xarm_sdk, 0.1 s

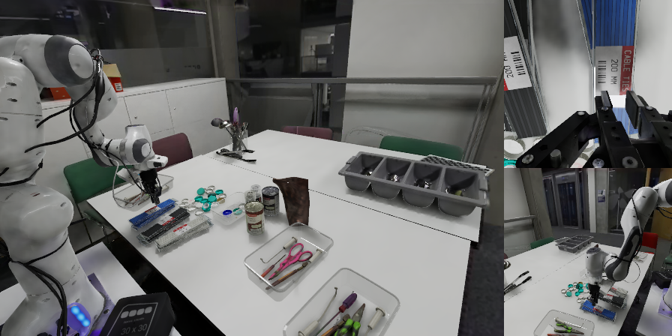R 397 302 73, 0 0 -100, -5 100 0, 22. Camera 27 -674 627, 65 64 -41, 68 -73 -7
arm.set_servo_cartesian([397.2, 302.2, 72.9, -179.7, -0.1, -177.4])
arm.set_gripper_position(212)

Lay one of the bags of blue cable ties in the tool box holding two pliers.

arm.set_servo_cartesian([396.8, 301.8, 73.0, -179.7, -0.2, -177.4])
arm.set_gripper_position(258)
